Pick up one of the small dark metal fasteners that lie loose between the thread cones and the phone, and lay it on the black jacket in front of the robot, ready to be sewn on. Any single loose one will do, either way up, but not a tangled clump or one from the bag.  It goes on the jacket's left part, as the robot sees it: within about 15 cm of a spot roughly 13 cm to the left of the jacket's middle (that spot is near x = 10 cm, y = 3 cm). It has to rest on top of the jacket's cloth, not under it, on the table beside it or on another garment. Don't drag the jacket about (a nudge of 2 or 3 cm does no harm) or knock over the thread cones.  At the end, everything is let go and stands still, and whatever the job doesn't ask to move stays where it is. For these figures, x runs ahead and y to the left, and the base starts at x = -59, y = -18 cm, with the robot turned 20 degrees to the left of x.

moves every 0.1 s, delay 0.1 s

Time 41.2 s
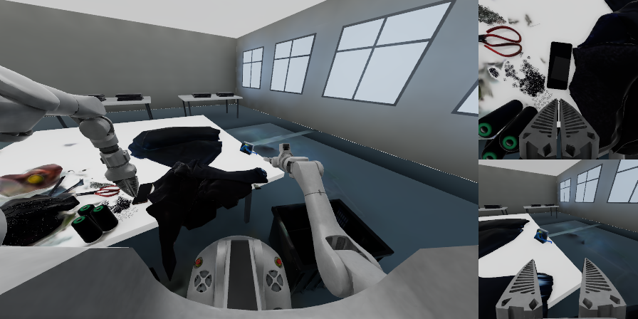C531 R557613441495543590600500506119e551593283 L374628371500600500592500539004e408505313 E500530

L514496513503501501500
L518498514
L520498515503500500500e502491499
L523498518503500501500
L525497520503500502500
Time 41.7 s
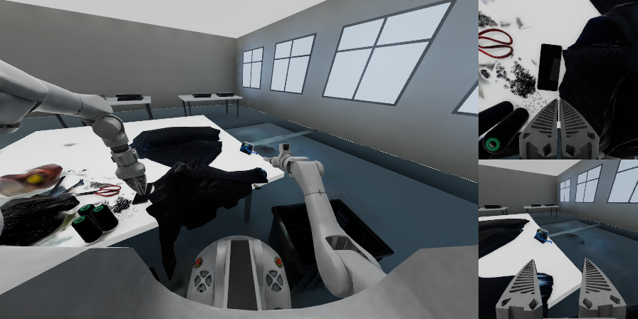C531 R557613441495543590600500506119e551593283 L383626377499600504592499539004e408501312 E500530

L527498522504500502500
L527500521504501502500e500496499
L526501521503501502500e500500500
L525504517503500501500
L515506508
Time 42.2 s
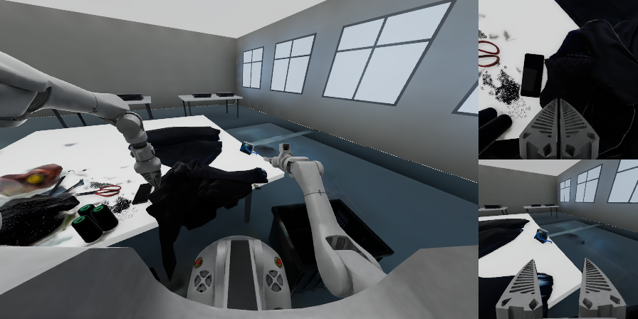C531 R557613441495543590600500506119e551593283 L396626387496599510592500539003e409498312 E500530

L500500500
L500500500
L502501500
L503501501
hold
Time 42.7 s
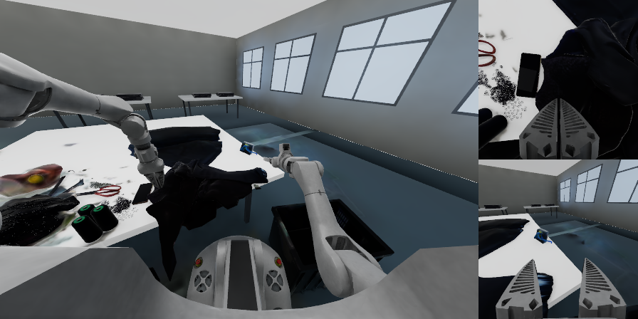C531 R557613441495543590600500506119e551593283 L397626387496599511592500539003e409498312 E500530

hold
L493500494499497499512
L485500487497494499512
L475500479496491499507
L472501476496490498500e480508488
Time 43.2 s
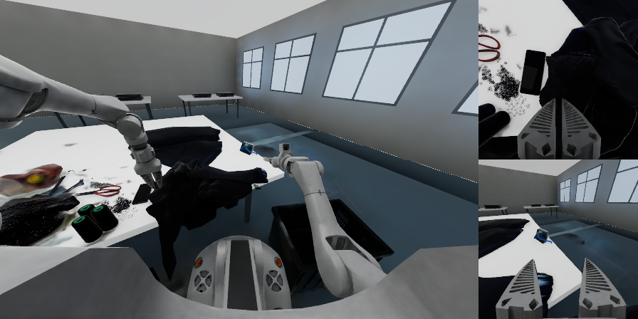C531 R557613441495543590600500506119e551593283 L392626383497600507589500546013e406499310 E500530

L477500480497492498500e480509488
L477505477496492498500
L476505474496491498500
L479504479497492498500
L484510483498495499500
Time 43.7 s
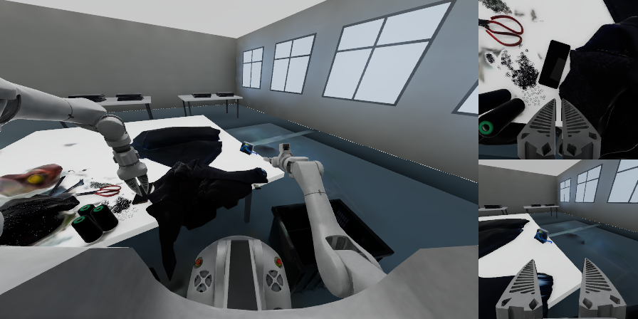C531 R557613441495543590600500506119e551593283 L380627373499600502581500559013e400502306 E500530

L487515486498497499500
L488517486e490513495
L490515487e490512494
L493513487498499500500
L496510492
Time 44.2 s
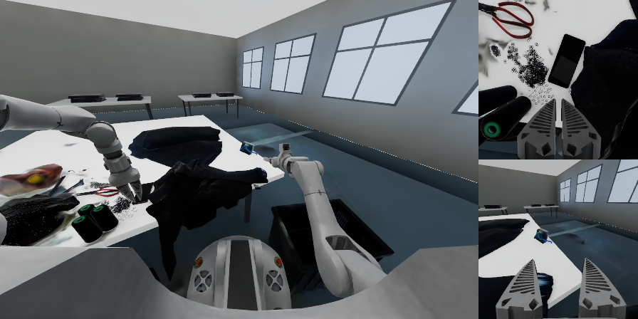C531 R557613441495543590600500506119e551593283 L376632368500600500579500561013e396505304 E500530

L497509495
L496509496
L496509495
L496509496e494507496
L497509496e494507495
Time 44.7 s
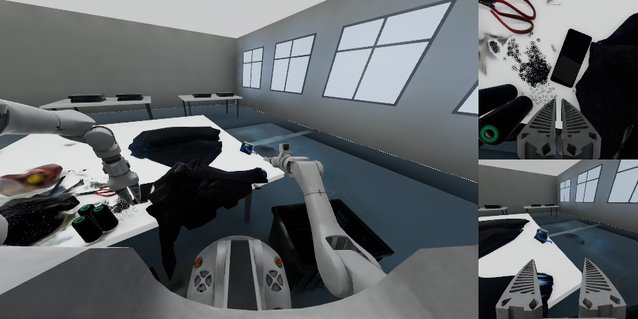C531 R557613441495543590600500506119e551593283 L375635367500600501579500561013e396507303 E500530

L496511491
L497507494
L499503499
hold
hold
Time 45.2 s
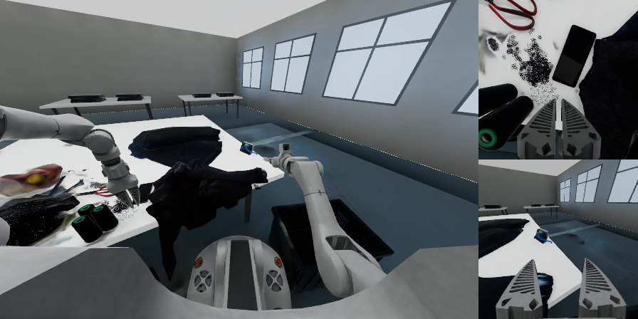C531 R557613441495543590600500506119e551593283 L374637365500600499579500561013e394509302 E500530

hold
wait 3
L500501501500504500500
L501501502500509500500
L504502502500515499500
L505503502499518499500
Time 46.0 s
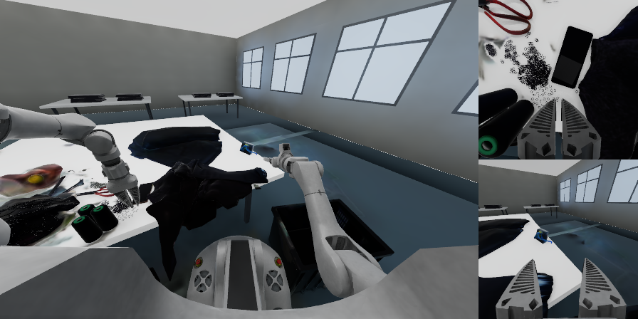C531 R557613441495543590600500506119e551593283 L373638366499600501586500551013e396509304 E500530

L506504500499519500500
L507504501499519500500
L508503502499519499500
L508503502499519499500
L507503501499519499500
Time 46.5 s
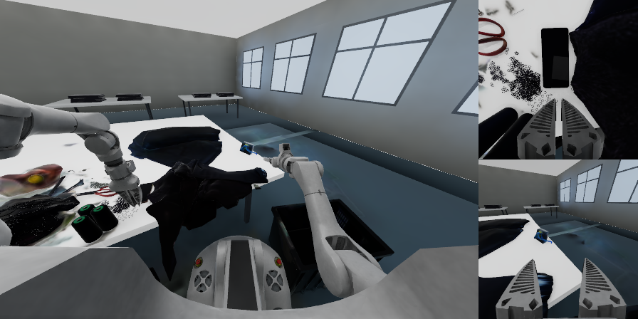C531 R557613441495543590600500506119e551593283 L375640368499600501598501520013e399509307 E500530

L507502503499519499500
L506501506500519500500
L507501507500519500500
L506501506501519499500
L505501506501519499500
